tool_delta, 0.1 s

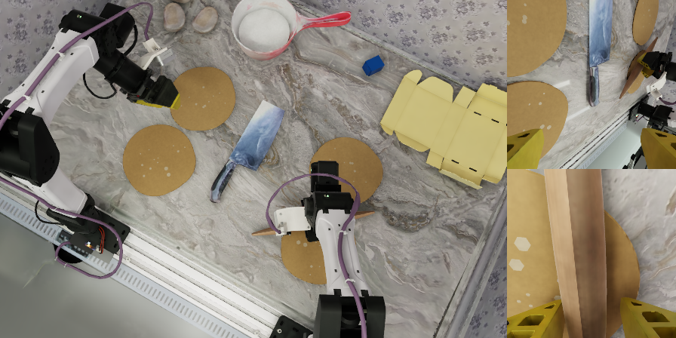R 144 1039 99, 1 100 -1, -15 1 99, 39. L -192 900 340, 64 70 -33, 63 -72 -31, 70. Camera 1062, 0 98 21, 100 0 0

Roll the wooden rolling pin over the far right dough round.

R500500500500500500499 L500500500500500500501
